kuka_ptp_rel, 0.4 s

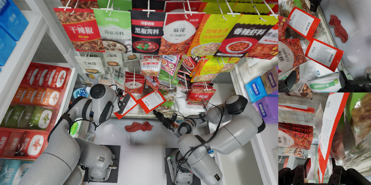R joints -54 62 25 -150 106 116 -128, 364 -105 122, 67 73 -15, -3 -17 -98, 46. L joints -16 -51 -4 -170 -6 136 100, 326 162 411, 27 -12 -95, -87 40 -30, 90. Camera -37 23 1277, 45 1 -89, 4 -100 1

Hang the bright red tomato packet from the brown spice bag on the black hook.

R: PTP_REL {A1 4.01, A2 2.55, A3 2.79, A4 3.66, A5 5.14, A6 0.62, A7 -0.60}
R: GRIP(45.6)
